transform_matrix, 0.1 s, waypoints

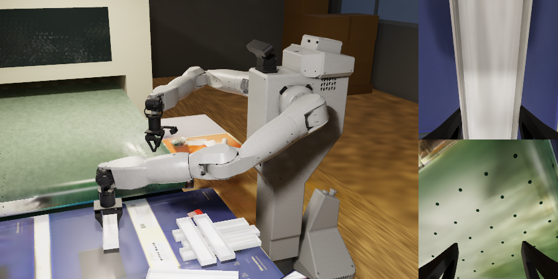R 525 -251 193, 0 0 -100, 48 88 0, 62. L 786 135 54, -3 -8 -100, -100 9 2, 54. Base. Camera 885 1661 936, -29 -89 -34, -95 31 0
right matrix: -0.879 0.476 -0.004 0.525 0.476 0.879 0.002 -0.251 0.004 0.000 -1.000 0.193; gripper: 0.062
left matrix: -0.089 -0.996 -0.025 0.786 -0.992 0.091 -0.084 0.135 0.086 0.017 -0.996 0.054; gripper: 0.054
base: 0.000 0.000 0.000

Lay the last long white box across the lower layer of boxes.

right matrix: -0.887 0.462 -0.008 0.524 0.462 0.887 0.001 -0.250 0.007 -0.003 -1.000 0.193; gripper: 0.061
left matrix: -0.090 -0.996 -0.012 0.753 -0.992 0.091 -0.087 0.147 0.087 0.004 -0.996 0.090; gripper: 0.050
base: 0.000 0.000 -0.001
